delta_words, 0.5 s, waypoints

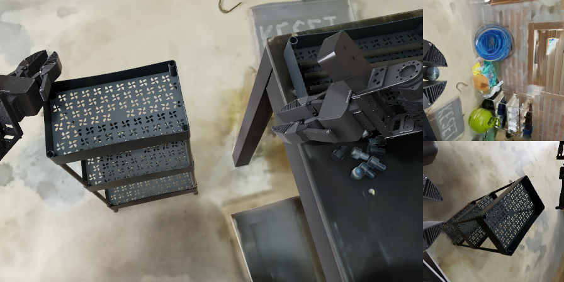R 124 635 271, -65 75 14, 38 16 91, 26. L -327 697 438, 22 40 89, 98 -12 -19, 19. Camera 1467, 0 94 35, 100 0 0

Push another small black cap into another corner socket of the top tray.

R right 141 down 5 near 36 tipnear 12 cw 5 tipright 15 open 1 L left 58 down 77 away 1 tipaway 2 ccw 11 tipleft 7 close 19
